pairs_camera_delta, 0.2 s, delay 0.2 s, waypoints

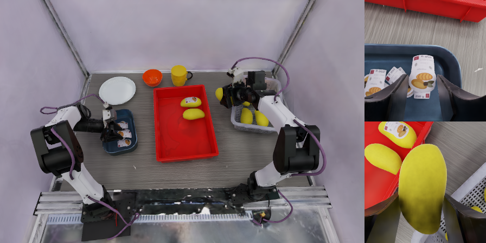R 207 -104 952, -50 -20 84, 80 -46 38, 54. L -281 50 932, 84 10 53, 26 79 -56, 41. Camera 923, 0 -52 -85

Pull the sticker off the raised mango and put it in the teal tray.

R: position x=+138 y=+18 z=+5 rotation rx=-11.1 ry=+21.7 rz=+24.3 grip=-40 | L: position x=-17 y=+26 z=+35 rotation rx=+2.4 ry=-2.8 rz=+0.5 grip=-41
